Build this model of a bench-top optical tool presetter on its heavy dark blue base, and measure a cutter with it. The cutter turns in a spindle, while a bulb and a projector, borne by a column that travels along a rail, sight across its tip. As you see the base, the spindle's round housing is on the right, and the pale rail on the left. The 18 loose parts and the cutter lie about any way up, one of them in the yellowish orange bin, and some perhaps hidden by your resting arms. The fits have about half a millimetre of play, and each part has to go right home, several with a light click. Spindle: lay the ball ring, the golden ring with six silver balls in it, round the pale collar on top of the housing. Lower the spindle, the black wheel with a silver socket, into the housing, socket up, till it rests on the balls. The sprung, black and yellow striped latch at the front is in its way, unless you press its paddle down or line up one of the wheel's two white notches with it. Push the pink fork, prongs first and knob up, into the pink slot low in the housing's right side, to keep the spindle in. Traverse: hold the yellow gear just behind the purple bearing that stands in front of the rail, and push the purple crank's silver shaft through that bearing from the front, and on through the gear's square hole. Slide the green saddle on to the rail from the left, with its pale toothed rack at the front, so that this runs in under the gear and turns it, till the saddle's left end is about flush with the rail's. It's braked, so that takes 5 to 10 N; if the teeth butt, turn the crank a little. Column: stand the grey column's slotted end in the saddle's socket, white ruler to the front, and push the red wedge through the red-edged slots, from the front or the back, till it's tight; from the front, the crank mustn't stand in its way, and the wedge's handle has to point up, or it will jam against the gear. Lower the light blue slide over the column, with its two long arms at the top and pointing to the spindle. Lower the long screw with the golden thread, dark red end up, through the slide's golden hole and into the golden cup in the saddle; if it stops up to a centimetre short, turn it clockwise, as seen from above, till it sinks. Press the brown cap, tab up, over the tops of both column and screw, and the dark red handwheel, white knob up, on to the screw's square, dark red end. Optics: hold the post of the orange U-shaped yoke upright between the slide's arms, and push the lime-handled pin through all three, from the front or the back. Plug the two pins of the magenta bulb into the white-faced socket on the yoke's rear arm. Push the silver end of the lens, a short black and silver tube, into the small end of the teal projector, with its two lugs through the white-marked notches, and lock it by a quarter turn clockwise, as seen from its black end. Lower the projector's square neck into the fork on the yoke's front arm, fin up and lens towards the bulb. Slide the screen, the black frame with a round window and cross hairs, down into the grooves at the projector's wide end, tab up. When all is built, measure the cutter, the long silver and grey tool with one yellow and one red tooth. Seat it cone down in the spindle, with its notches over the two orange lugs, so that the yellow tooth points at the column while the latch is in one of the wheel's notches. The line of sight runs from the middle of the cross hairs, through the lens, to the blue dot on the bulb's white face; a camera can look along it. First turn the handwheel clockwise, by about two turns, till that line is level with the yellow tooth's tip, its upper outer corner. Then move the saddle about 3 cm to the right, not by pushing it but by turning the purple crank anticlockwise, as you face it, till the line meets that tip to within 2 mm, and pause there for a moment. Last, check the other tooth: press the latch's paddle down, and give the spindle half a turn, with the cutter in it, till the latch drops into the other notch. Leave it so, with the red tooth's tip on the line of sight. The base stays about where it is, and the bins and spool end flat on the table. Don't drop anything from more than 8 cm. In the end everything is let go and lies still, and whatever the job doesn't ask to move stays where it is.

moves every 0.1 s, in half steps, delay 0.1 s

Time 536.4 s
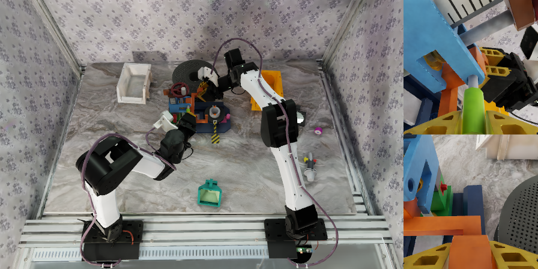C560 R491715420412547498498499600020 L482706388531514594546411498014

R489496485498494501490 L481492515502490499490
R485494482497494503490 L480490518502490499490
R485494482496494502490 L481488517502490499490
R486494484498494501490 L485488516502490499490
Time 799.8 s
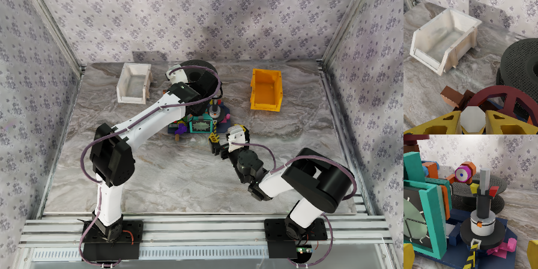C560 R518704374464503593593495536079 L470681397458557571585498552013

L520498500
L516498501
L515498504
L512500503
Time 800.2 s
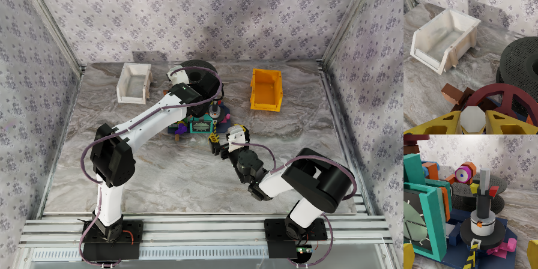C560 R518704374464503593593495536079 L471680396458557571586499551013

L511500504
L509500505
L509500505
L509500505
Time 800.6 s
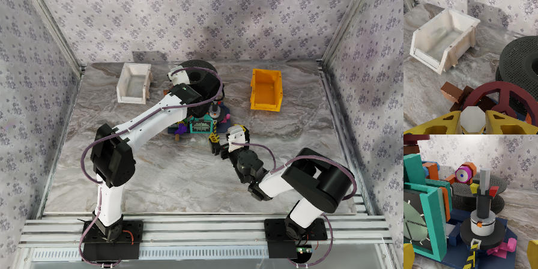C560 R518704374464503593593495536079 L471680396458557571586499551013

L507500506
L507500506
L507500506
L507500506
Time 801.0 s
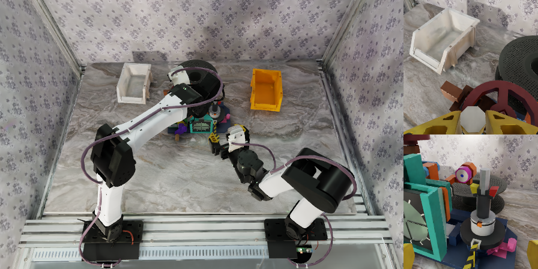C560 R518704374464503593593495536079 L472680396458557571586499551013

L504498505
L503500503
L503498503
L503500503
L503500503
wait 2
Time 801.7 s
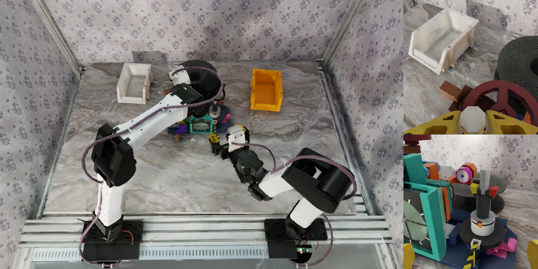C560 R518704374464503593593495536079 L472680396459557571586499551013

hold
hold
L500500500
L497500499501500502500
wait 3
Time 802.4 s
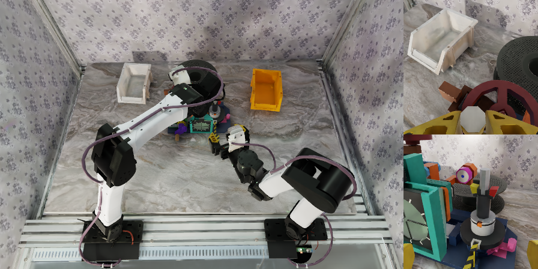C560 R518704374464503593593495536079 L472680396459557571586499551013

hold
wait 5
L497500497
L497500497
L497500497
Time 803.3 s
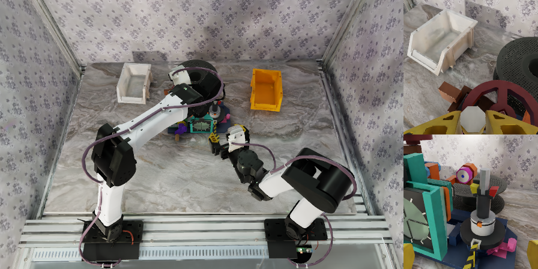C560 R518704374464503593593495536079 L472680396459556572586499551013

L497500497
hold
hold
hold
L499500498498500501514
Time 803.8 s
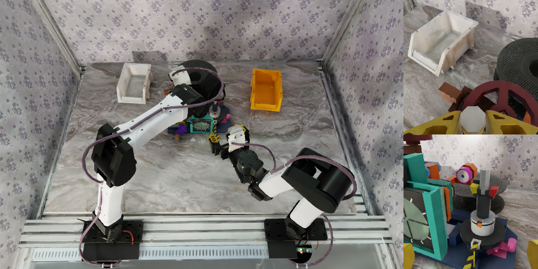C560 R518704374464503593593495536079 L472680396458556572586499551013

L500500500500500500500
L500502500498500501513
L499504498496500502506
L498506496
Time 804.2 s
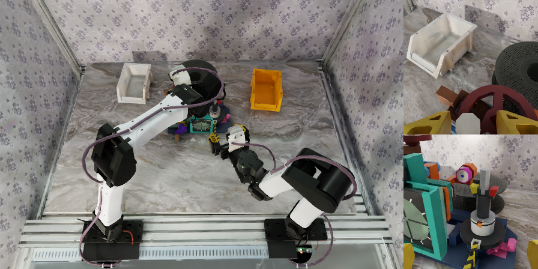C560 R518704374464503593593495536079 L472680397458554573586497551031

L500506496
L500506496
L500506496
L505502487
L510496478
L514492474
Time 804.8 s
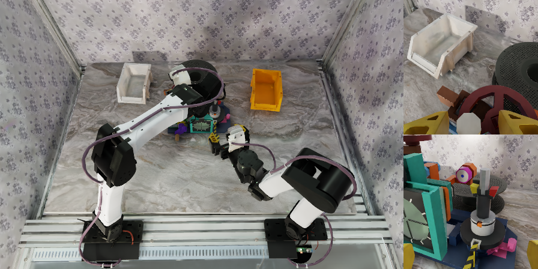C560 R518704374464503593593495536079 L473679396458554573586498551032

L514490474
L507492477
L500498485
L500500487
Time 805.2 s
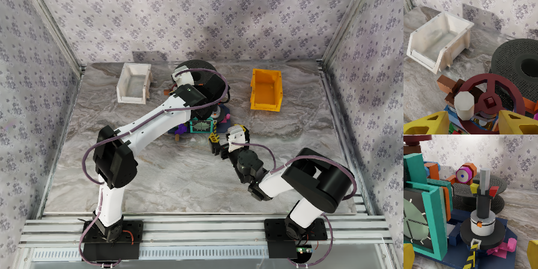C560 R518704374464503593593495536079 L475677393460555573586497550032

L502498486
L506494484
L506496484
L501502488
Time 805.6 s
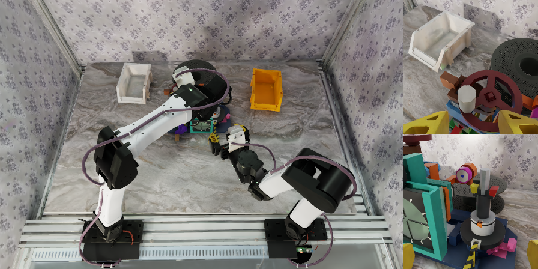C560 R518704374464503593593495536079 L476675391460555573586496550032

L499506492496500506500
L497510497496500506500
L497510497496500506500
L498510496496500506500
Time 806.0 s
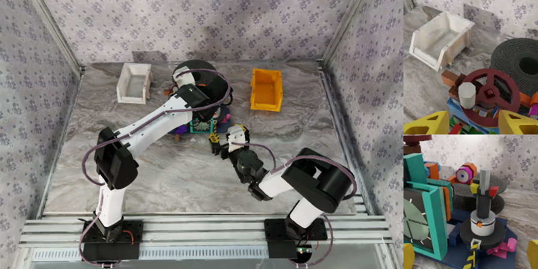C560 R518704374464503593593495536079 L476675390460555573586496550032

L497510497496500506500
L497508497496500506500
L499508498
L499508498
L500508500
